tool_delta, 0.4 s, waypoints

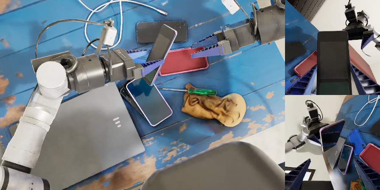R 139 797 255, -95 27 -18, 14 85 51, 102. L 32 813 243, 91 23 36, 41 -71 -57, 75. Camera 997, 0 99 16, 100 0 0

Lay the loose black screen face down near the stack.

R489516490491483483501 L471500492509478523459
